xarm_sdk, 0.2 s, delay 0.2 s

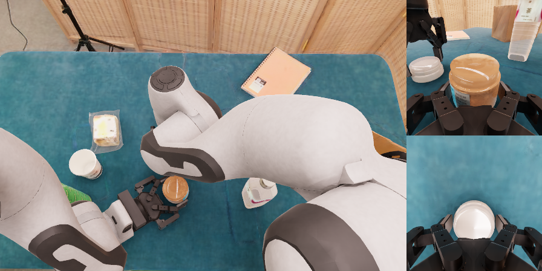R 526 67 27, -3 2 -100, 14 -99 -2, 71. L 382 53 28, 62 -72 -32, -76 -65 -1, 72. Camera 232 -39 823, 38 4 -93, 10 -100 0
right.set_servo_cartesian([526.1, 67.1, 27.0, -178.7, 1.5, 8.1])
right.set_gripper_position(708)
left.set_servo_cartesian([382.5, 52.7, 27.7, -179.0, -71.1, -50.4])
left.set_gripper_position(717)

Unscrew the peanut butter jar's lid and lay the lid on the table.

right.set_servo_cartesian([526.9, 63.7, 30.0, -179.9, -0.1, 8.1])
right.set_gripper_position(850)
left.set_servo_cartesian([381.7, 52.7, 27.1, -179.0, -71.0, -50.6])
left.set_gripper_position(850)
